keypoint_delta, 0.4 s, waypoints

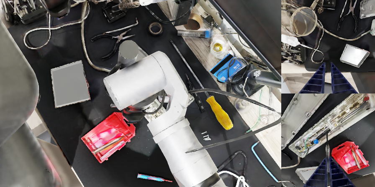R -30 868 196, -4 100 8, 6 8 -100, 7. L -217 797 421, 0 100 0, 57 0 -82, 15. Camera 951, 0 97 25, 100 0 0

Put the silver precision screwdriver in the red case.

R445511438493503469508499487 L500500500497500504502500497
